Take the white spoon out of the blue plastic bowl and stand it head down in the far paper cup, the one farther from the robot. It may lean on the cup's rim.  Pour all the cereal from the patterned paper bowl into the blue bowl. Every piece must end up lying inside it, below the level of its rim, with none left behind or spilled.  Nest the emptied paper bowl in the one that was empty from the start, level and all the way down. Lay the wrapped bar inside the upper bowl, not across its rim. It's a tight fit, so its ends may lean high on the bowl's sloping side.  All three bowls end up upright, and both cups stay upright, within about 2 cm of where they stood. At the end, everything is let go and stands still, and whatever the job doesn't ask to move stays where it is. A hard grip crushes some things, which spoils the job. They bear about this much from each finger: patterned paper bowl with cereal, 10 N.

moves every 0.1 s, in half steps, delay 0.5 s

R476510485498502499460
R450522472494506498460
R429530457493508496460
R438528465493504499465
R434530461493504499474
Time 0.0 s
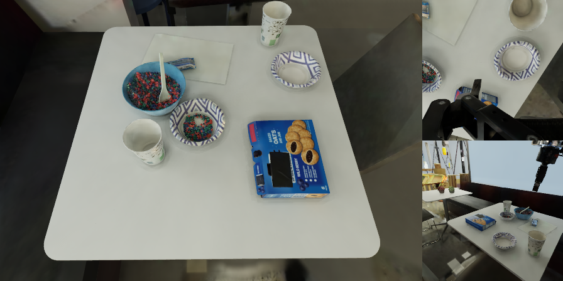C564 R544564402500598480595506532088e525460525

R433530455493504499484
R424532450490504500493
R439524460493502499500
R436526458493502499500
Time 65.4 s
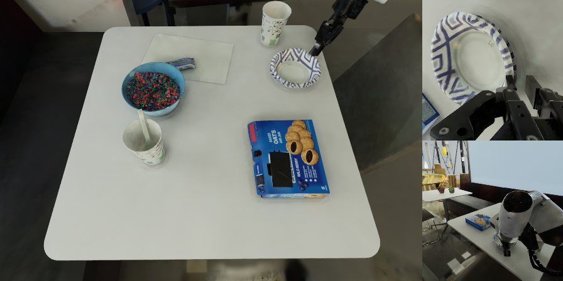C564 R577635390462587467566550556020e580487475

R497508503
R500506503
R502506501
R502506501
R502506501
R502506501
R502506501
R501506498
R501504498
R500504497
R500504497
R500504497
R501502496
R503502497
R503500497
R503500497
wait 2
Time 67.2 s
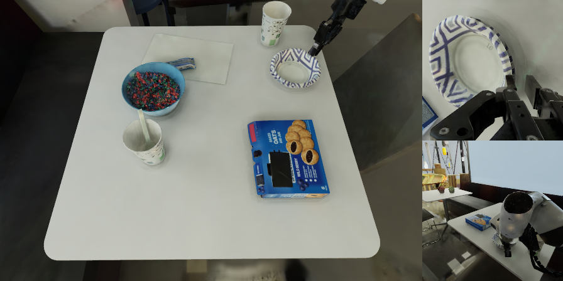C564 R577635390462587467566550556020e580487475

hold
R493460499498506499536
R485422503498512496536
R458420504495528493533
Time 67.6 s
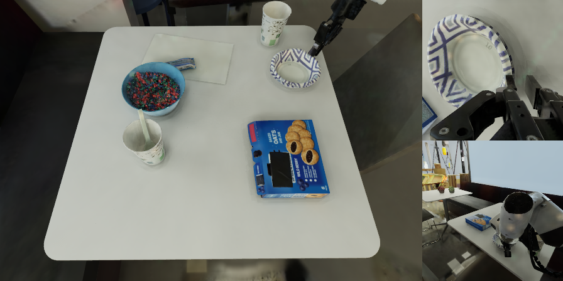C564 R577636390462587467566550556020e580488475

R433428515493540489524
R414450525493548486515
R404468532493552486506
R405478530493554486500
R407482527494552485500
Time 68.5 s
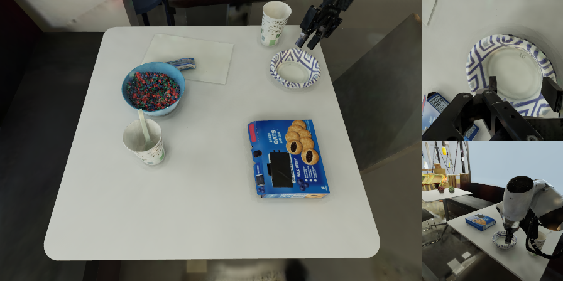C564 R564626387460587470581549534056e573481476

R415486521490552481500
R418486521491552480500
R419486519491552480500
R419488519491552480500
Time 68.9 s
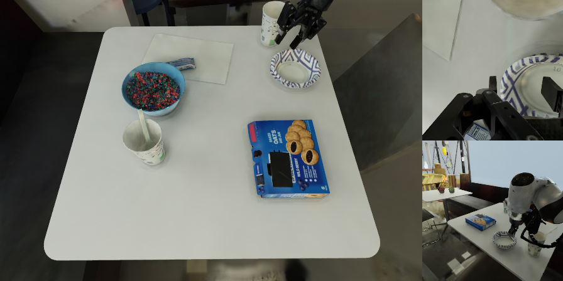C564 R549625387458588477589545509056e569479474

R421488518490552481500
R421490518490552481500
R424490517490550481500
R425492516490550481500
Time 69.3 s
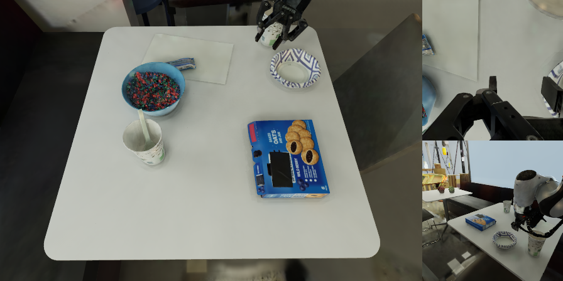C564 R535624387459589482591538483056e564478471

R428494515488550480500
R430496515488552480500
R432496514488552480500
R431496511488552480500
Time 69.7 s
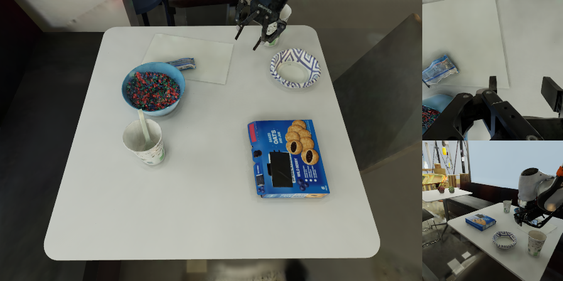C564 R520623387461591487585530458056e558476468

R431496505488550480500
R431494502488550480500
R429494498487550481500
R430494497488550483500
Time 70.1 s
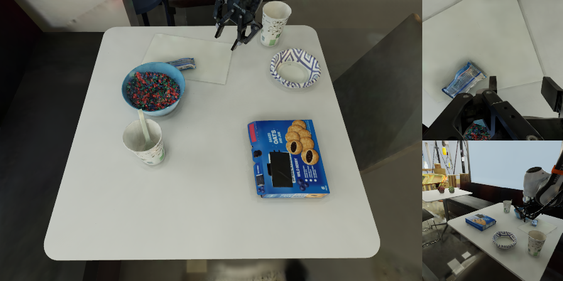C564 R506623388465593491573522435056e551476464

R430494497488550483500
R436496496488546483500
R456498497493534486500
R475514495496522489500
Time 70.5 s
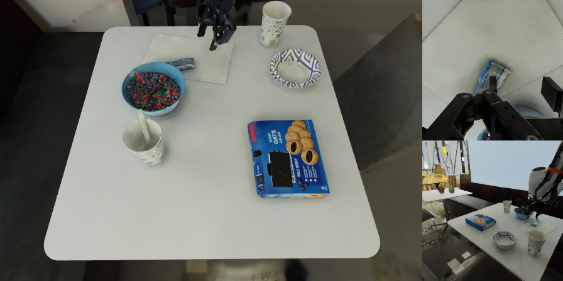C564 R492623389470595494555512417056e543476460

R493526496499514492500
R501536496501508493500
R498538496502504494500
R494534495
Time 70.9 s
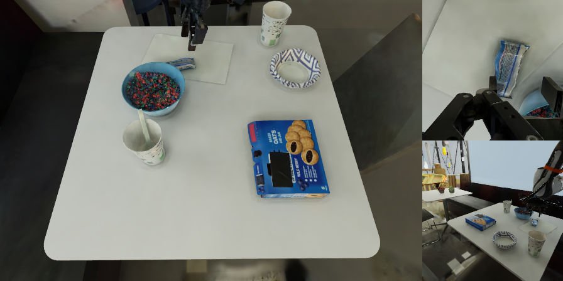C564 R477623389475597494531502405056e535477458

R492530494501500498500
R492524494
R495522493501500498500
R496522492
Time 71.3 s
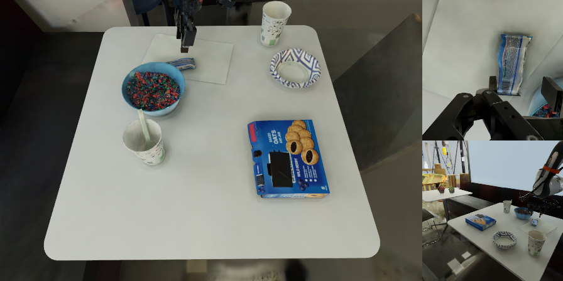C564 R476626389478597494524500403056e531478456

R498520493
R498514493
R501508496
R502504494
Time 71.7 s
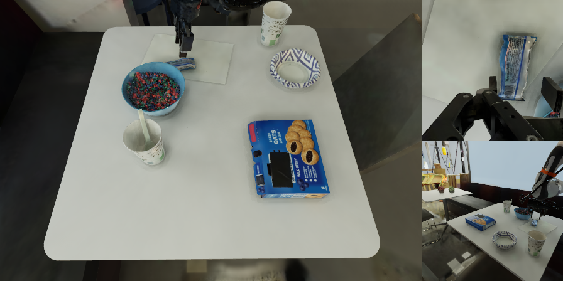C564 R474630389478598495523500403056e529481453

R504502495
R504502495
R504502498
hold
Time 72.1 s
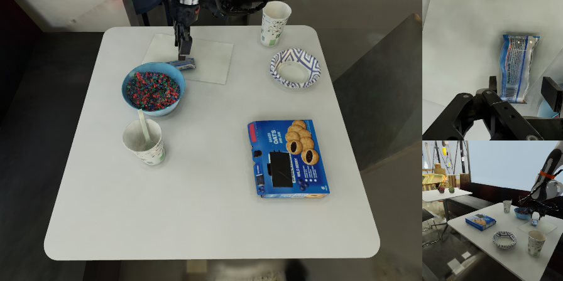C564 R473632388479598496522501402056e529482451

hold
hold
hold
R498514499498502499500
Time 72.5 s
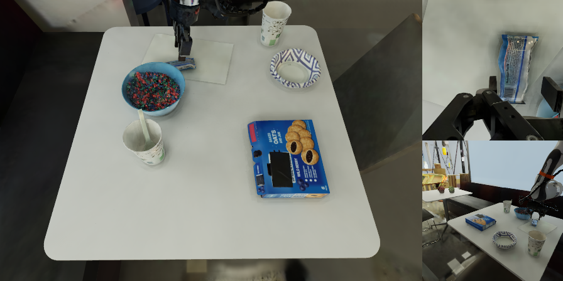C564 R473632388479598495522500403056e529483451

R494530498
R493540496
R488542495499502502500
R488538495
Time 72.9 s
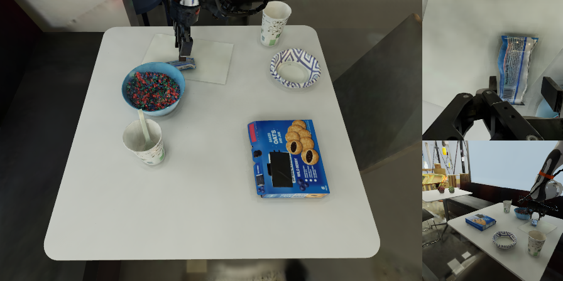C564 R474632388479598495523500403056e528483450

R492526494
R495518493
R495516493
R497516495499502502500
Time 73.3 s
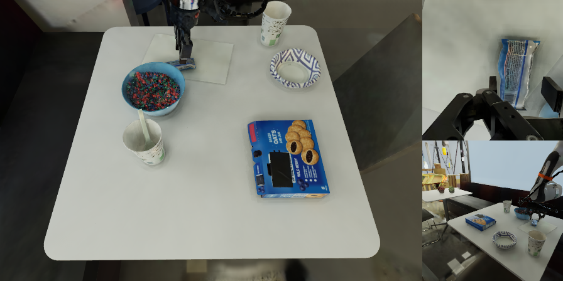C564 R473636388480598495522500403056e527484449

R495516496
R494518495
R495514496
R495508496
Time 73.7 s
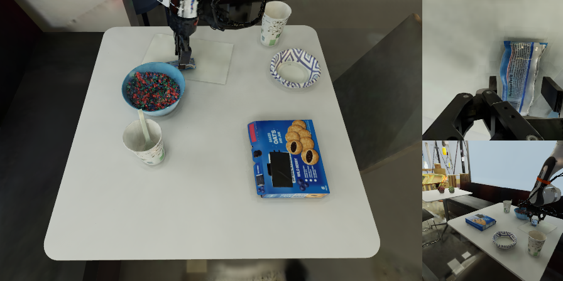C564 R472640388480598496522500402056e526488446

R497502497
R498500496
R500498497
hold
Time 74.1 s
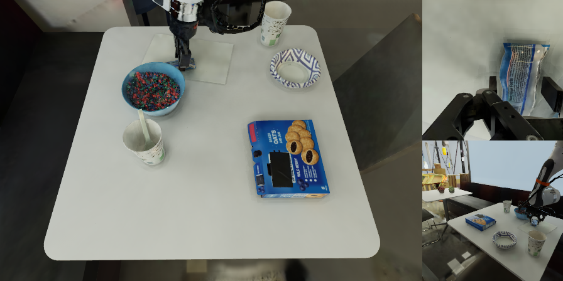C564 R472643388480598496521500402056e525490444

R500498500500500500476
R500500500500500500476
R500500500500500500480
R500500500500500500489
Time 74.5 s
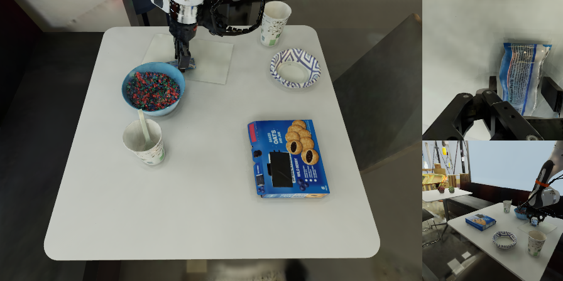C564 R472644387479598496521500402056e525491444

R502500501500500500494
R500500503500500500494
R502500501500500500494
hold
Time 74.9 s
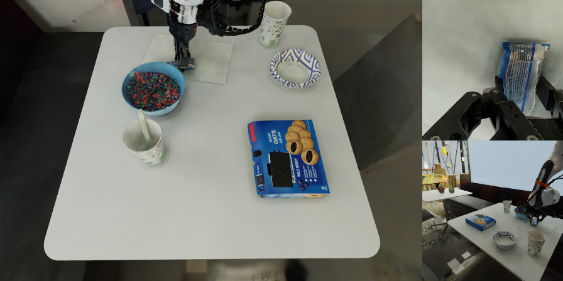C564 R472643387479598495521500402041e525491444

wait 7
R507474504
R512446505
R540424505500494500490
R570408506501488498490
R598418511503482497490
R609434515504480495490
R610448518505478497490
R576464521505484497490
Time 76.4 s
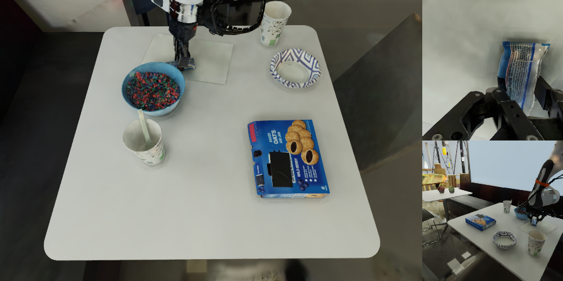C564 R472641386478597494522499402039e527489446

R572468520504484498490
R571468517504482498490
R582466513504480498490
R568470512504484498490
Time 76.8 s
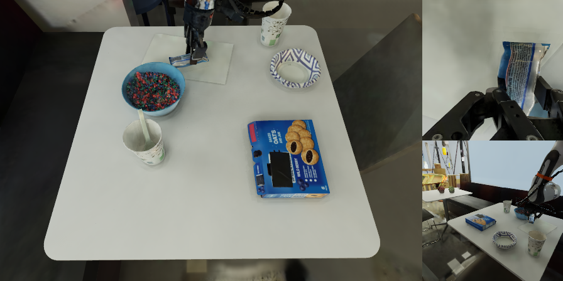C564 R486632384479597491533498406039e534483451

R574470511503484497490
R576472511503482500490
R585472510503480500490
R566474511503484500490
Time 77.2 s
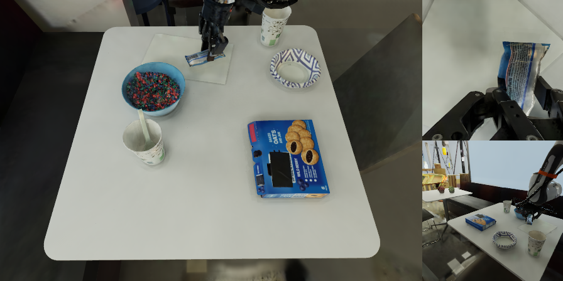C564 R496630384480597490542499409039e538480455

R571476512501484498490
R572478510503482500490
R583478509503480500490
R565480509501484498490
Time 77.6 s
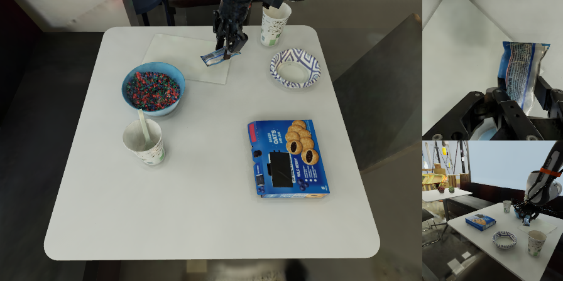C564 R508629383481597488551499414039e542478458

R569482510501484498490
R572482510503482500490
R585482508501478498490
R569484508501484498490
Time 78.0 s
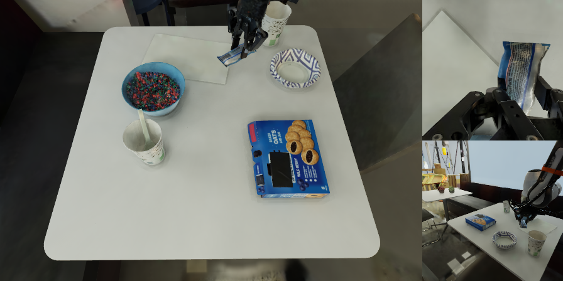C564 R519627383483598486560499420039e545477460

R573484506501482498490
R576484503503480500490
R581482499501480498490
R568482496501484498490
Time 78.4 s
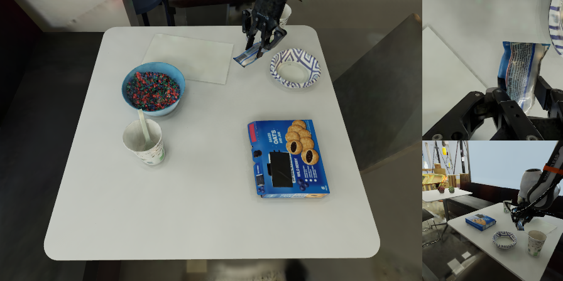C564 R532627383484597484569499428039e549476463

R561484496503486500490
R549484497502486501490
R544486497502488501490
R538488498503490503490
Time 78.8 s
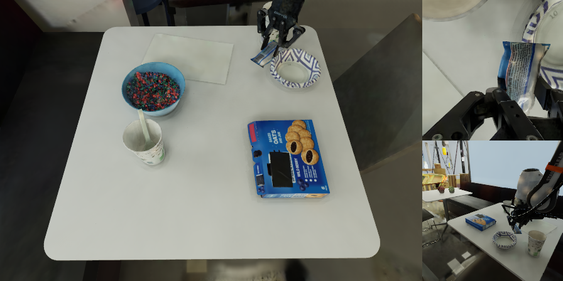C564 R544627383487598483576499435039e552476464

R533488498503490503490
R527488496503492503490
R523490498504494501490
R520492498504494501490
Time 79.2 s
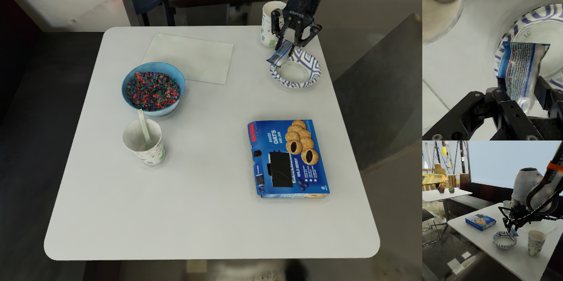C564 R552626383488598481580498440039e554476465

R518492500504494501490
R517492498505494504490
R510492498505496504490
R504492498505496504490
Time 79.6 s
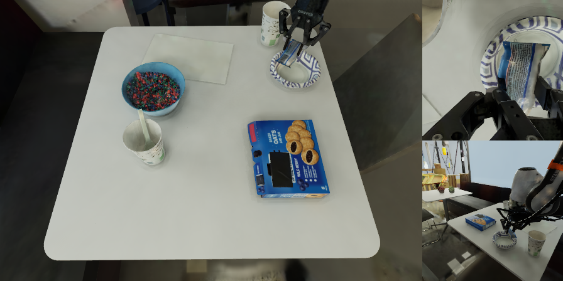C564 R557626382490597480583498445039e555476466

R501494498
R498494499
R498494499
R498494499
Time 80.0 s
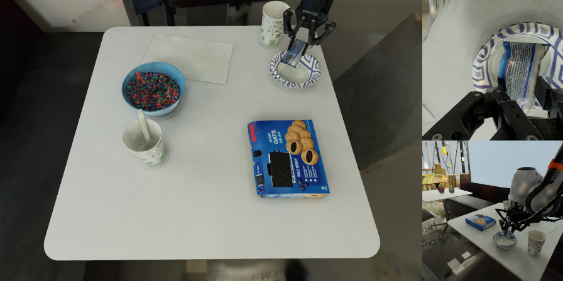C564 R560626382491598480585497447039e556476466

R498494499
R497494497
R497496500
hold
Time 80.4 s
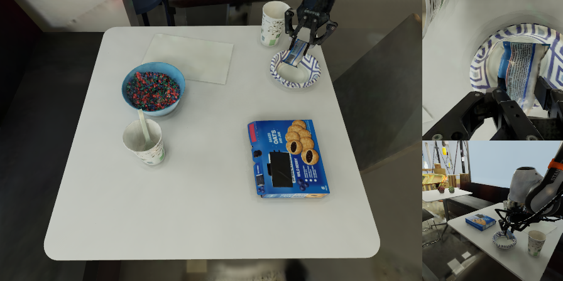C564 R561625382490598480585497447039e556476466

hold
hold
hold
R504512493
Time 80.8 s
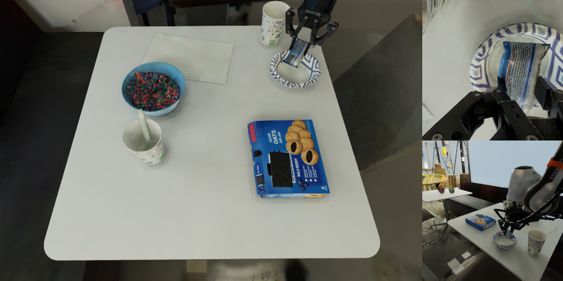C564 R561625382489598482585500448039e556476466

R510524482
R512536476
R513544472
R512544473
R508544478
R508540481
R506538484
